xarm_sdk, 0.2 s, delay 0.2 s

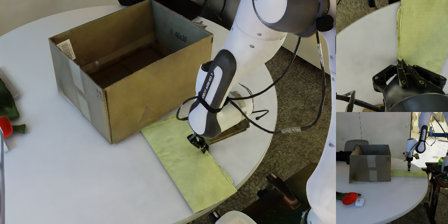R 442 -6 15, 0 0 -100, 9 100 0, 10. Camera -90 466 881, 61 -37 -70, -53 -85 0
arm.set_servo_cartesian([441.5, -6.5, 14.8, -179.9, -0.1, 175.0])
arm.set_gripper_position(93)

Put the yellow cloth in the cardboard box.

arm.set_servo_cartesian([439.6, -3.6, 33.7, -179.9, 0.0, 175.4])
arm.set_gripper_position(0)
